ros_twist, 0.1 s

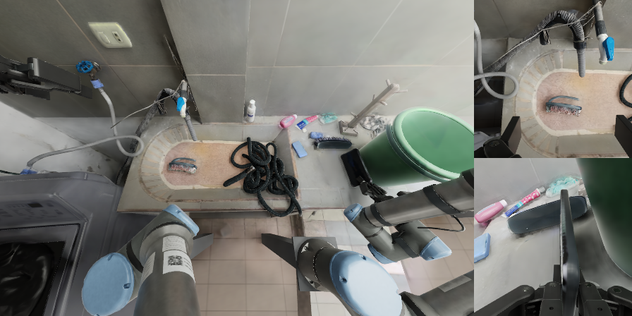R 319 -592 66, 91 15 -40, 1 -94 -33, 13. L 375 357 517, 46 -2 -89, 1 -100 3, 87. Camera 120 -1 750, 41 0 -91, 0 -100 0

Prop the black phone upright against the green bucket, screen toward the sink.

right_twist: {linear: {x: 0.012, y: -0.013, z: -0.003}, angular: {x: -0.13, y: 0.01, z: -0.01}}
right_gripper: {position: 0.000}
left_twist: {linear: {x: 0.000, y: 0.000, z: 0.000}, angular: {x: 0.00, y: 0.00, z: 0.00}}
left_gripper: {position: 0.087}
